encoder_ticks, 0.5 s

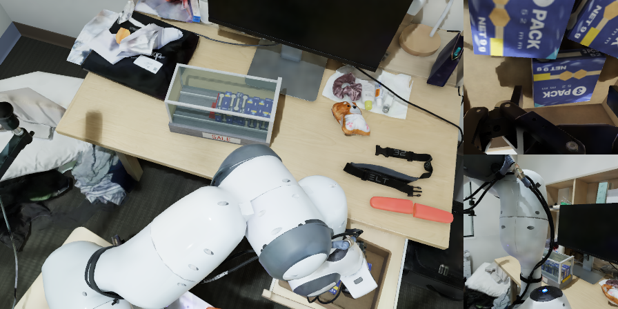R joints -35 57 -13 -122 3 201 45, 360 -471 -41, 15 -40 -90, 99 8 13, 88. Camera 49 -212 1122, 39 17 -90, 40 -92 0
1644,2699,1903,663,2079,4339,2561,88

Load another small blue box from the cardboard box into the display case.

1632,2722,1913,688,2079,4345,2560,87
